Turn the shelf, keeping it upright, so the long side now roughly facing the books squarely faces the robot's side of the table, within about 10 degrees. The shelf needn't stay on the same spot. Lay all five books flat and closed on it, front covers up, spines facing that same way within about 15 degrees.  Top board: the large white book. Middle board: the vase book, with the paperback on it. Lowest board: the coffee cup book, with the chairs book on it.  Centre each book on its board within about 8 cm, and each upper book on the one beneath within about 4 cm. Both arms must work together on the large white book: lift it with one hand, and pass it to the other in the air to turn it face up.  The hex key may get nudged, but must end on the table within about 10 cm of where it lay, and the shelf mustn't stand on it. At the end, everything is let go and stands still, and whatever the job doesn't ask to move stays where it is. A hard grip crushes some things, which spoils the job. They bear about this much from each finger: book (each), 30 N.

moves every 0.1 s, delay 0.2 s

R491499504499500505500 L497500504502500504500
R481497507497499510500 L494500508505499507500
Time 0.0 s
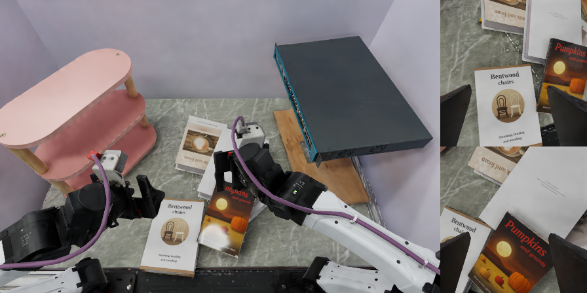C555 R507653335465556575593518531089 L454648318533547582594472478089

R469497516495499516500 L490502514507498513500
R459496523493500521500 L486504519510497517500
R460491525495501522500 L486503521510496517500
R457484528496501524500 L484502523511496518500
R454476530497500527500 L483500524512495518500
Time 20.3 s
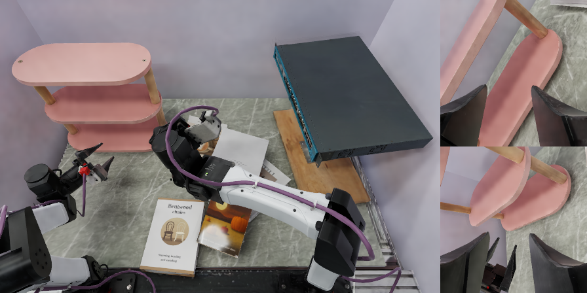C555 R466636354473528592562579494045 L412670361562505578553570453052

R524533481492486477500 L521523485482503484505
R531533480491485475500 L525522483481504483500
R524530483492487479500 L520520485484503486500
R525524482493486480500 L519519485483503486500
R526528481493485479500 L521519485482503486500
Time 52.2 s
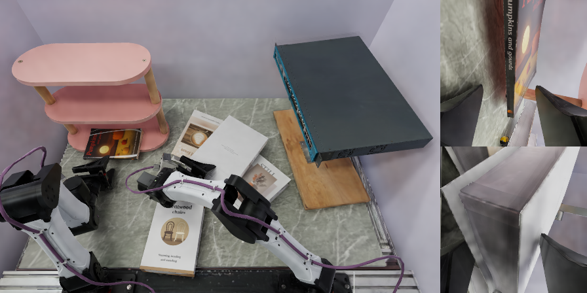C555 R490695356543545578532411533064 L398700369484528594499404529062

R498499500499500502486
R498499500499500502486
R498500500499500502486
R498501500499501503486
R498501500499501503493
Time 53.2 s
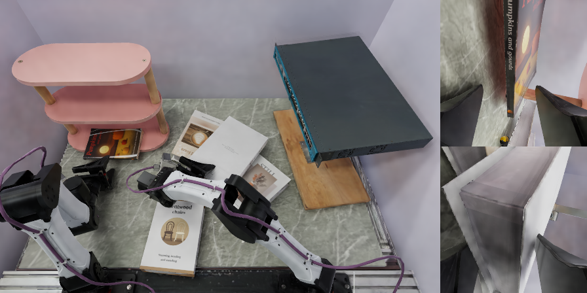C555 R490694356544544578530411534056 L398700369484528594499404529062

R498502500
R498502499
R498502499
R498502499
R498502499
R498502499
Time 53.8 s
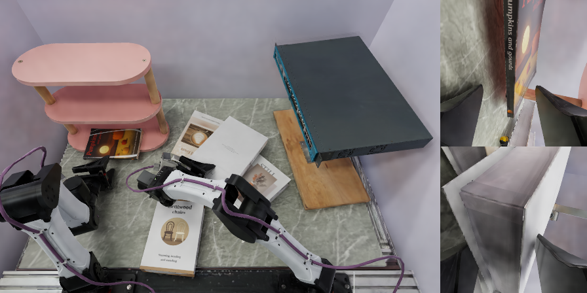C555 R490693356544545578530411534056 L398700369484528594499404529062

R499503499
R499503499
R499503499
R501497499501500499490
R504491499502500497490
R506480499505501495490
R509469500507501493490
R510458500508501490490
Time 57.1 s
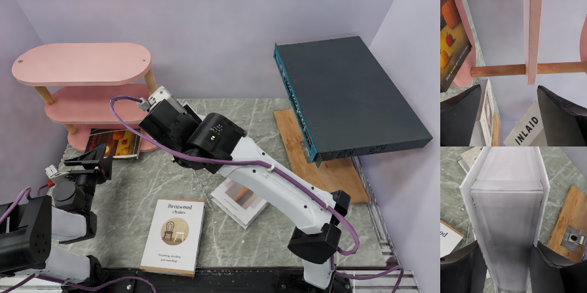C555 R484628343479561576575460552039 L408669362494496600507400496066

R507467490510494504490 L521476489508506504500
R506462488511493507490 L524467486511507505500
R508464491511495505490 L520473489509506505500
R508461491511496507490 L518476489508505505507
R507462491511496508490 L518480488507505505507
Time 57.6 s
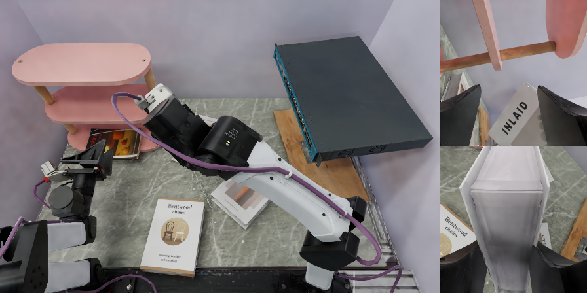C555 R481622338465558574575470559039 L414654358500478598510403479066

R504463489510495509490 L521474484509506506505
R506467492510496507490 L518481487507505505500
R506464492510496508490 L517482486507504505500
R505464491510496509490 L518485486506504505500
R503464488510495511490 L520479481508505505500
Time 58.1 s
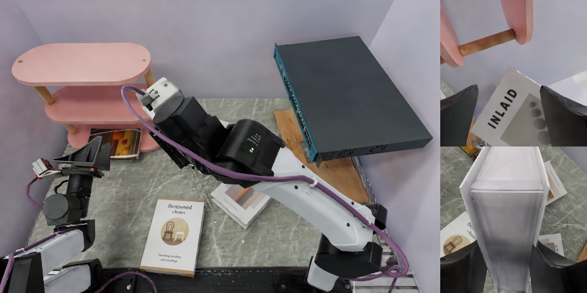C555 R478614332452552571574480565039 L419642352505463593512408463073

R505468491510497508490 L515483485507503505500
R505466491510496509490 L514485484506503504507
R504463492511496511490 L514489485505503504507
R502462489510495512490 L516484480508504503505
R504466492511497510490 L513487484506503503500
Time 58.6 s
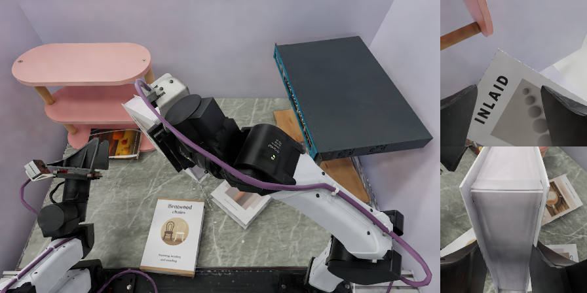C555 R476608327441546566571490570039 L423631344510450586513415449077

R503463491510497511490 L512488484506503503500
R503463491510497512490 L512488481507503502500
R501462489510496513490 L514484476509504502500
R503467492510497511490 L512490483506503502500
R503464491510497512490 L510489482507503501506
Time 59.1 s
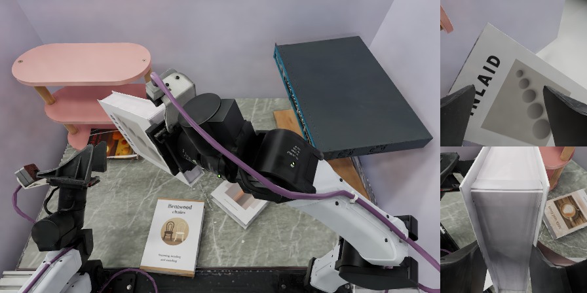C555 R473600320428536559564502577039 L428620332516435574510426433079

R503463490510496513490 L509489480507503501506
R501461488509495514490 L510486475509503500505
R503466492510497511490 L508489481507502500500
R503464491509497513490 L507489480507503500500
R502463490509496514490 L505491482506503499500
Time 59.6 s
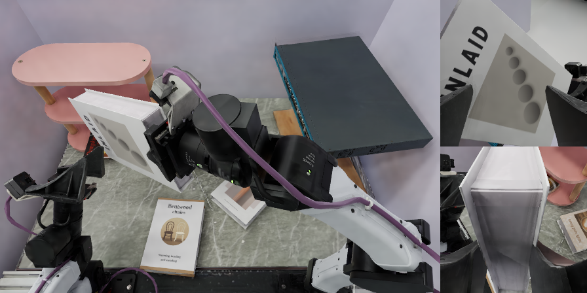C555 R471593313418526551555512583039 L432610318520422559506441420085

R501461486509495515490 L506488476508504499500
R503465491510497513490 L505492482506503499500
R503463490510497514490 L504492481506504498500
R502463489509496514490 L503492481506504498500
R500461486508495516490 L504489475508506498500
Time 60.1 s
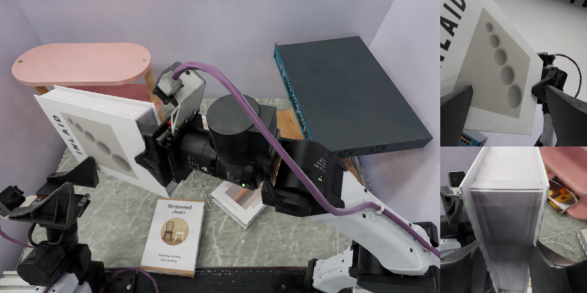C555 R469587308411516543546519587039 L433604306520413545501454411085

R498457481508492518490 L504487471509506498500
R499456480508492519490 L503488474508506498500
R500456480508492519490 L502489479506506498500
R501460485508494516490 L502492490502503499500
R502461486508495516490 L502495500499502500500
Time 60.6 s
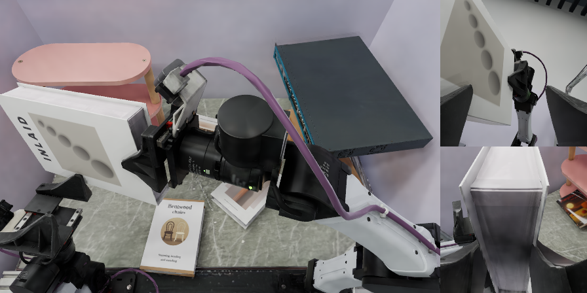C555 R465581301405505532532526591039 L433598290520405524491474404085

R503462486508495516490 L503496507496502501500
R503463486508495515490 L504497511495500502500
R504464485508495515490 L504497514493501502500
R505464485507495514490 L505498516492501502500
R505464485507495515490 L506499519491501502500
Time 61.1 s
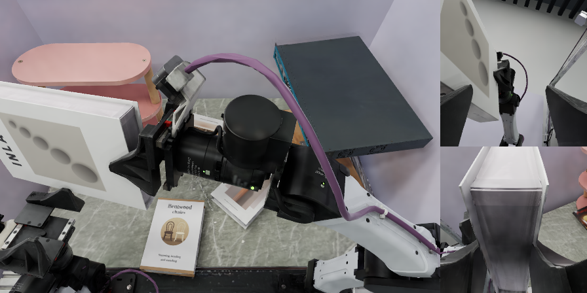C555 R464577298403498526524529593039 L432596283517403515488482402085

R505465484507495514490 L506500521490501503500
R505466485508496514490 L507501523489501503500
R505469485507496513490 L507502525489500503500
R505473486508497511490 L508502526488500504500
R507479497508502508490 L507501522490500503500
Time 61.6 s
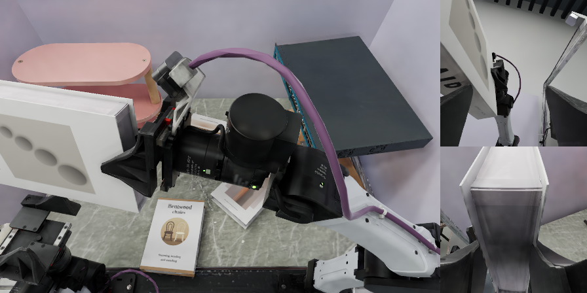C555 R462572293402490517514532594039 L432596282517402514487484402085

R508482504508505507490 L506501522491500503500
R508484507508507506490 L506501519492500503500
R508484508509508506490 L505500518493500503500
R508484509509508506490 L505500516493500502500
R509485509509508506490 L503500511495500502500
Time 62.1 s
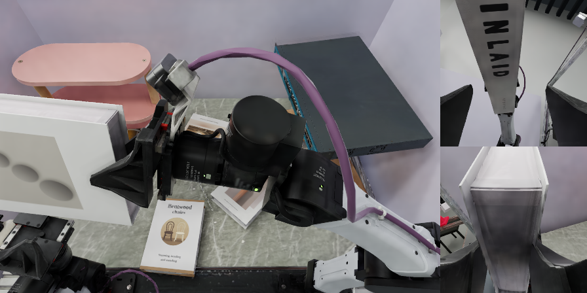C555 R462571290401488512508533594039 L432596284518403517487480403085

R508486509509508506490 L502501507497500501500
R508489509508508504490 L501500502
R505492509506507503490
R502497508504505501490 L499499498
R498503506502503499490 L499499498
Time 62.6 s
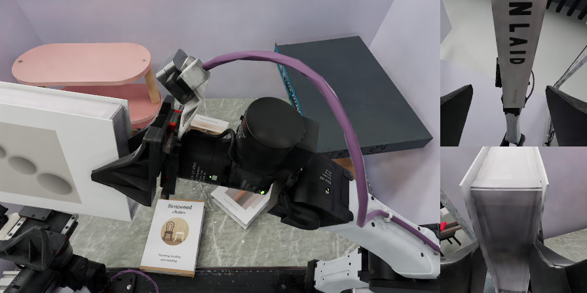C555 R464566291403481515509528595039 L434596288520405523487474404085

R497506504500502498490 L499499498
R497506502 L499499497
R497506501 L499499497
R497506499 L499499497
R497505499 L499499497
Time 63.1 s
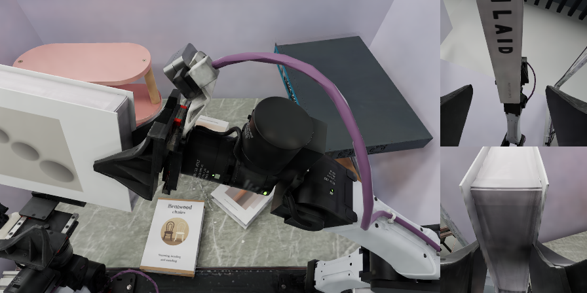C555 R465565293404480518513526596039 L434596288520405523487474404085

R497505499 L500499498
R498503499 L500500498
R498503499 L500500498
R498503499
R498503499
R499502499
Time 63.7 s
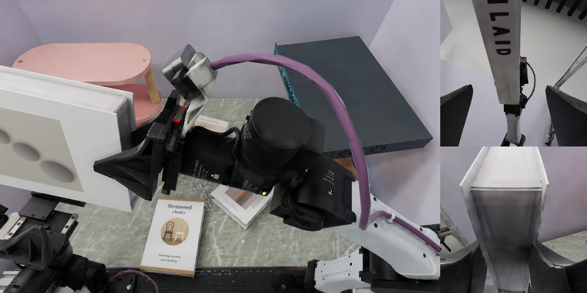C555 R464566293404481518513526596039 L434596288520405523487474404085

hold
hold
R501498499
R501498499
R501498499
